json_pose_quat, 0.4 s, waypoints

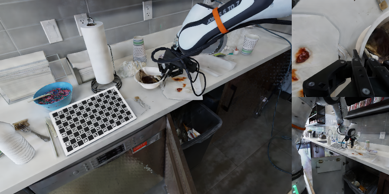R 695 111 81, 30 28 -91, 64 65 41, 8. Camera 167 508 525, 66 -37 -65, -52 -85 -5
{"arm": {"position": [0.695, 0.111, 0.081], "rotation": [0.090, 0.371, 0.905, 0.190], "gripper": 0.008}}

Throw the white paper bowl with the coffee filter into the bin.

{"arm": {"position": [0.682, 0.112, 0.091], "rotation": [0.077, 0.373, 0.905, 0.191], "gripper": 0.000}}
